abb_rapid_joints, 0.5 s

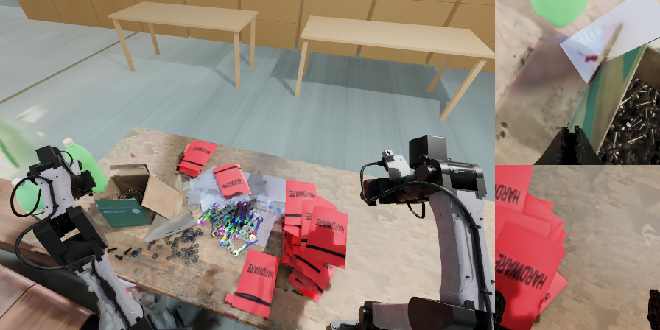R joints -13 76 99 -84 -7 -12, 274 -347 323, 50 2 -87, 1 -100 -1, 94. L joints 36 128 126 -61 10 2, 454 601 171, 46 11 -88, 47 -87 13, 7. Camera -123 46 867, 70 -3 -71, -5 -100 0
T_ROB_R: MoveAbsJ [-12.7,76.0,99.0,-84.0,-7.2,-11.7], vmax, fine, tool0;
T_ROB_R: g_MoveTo 94.0;
T_ROB_L: MoveAbsJ [35.6,128.3,126.4,-61.3,10.2,2.3], vmax, fine, tool0;
T_ROB_L: g_MoveTo 6.6;

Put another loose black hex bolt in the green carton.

T_ROB_L: MoveAbsJ [26.8,132.7,136.3,-63.8,0.1,-24.8], vmax, fine, tool0;
T_ROB_L: g_MoveTo 0.0;
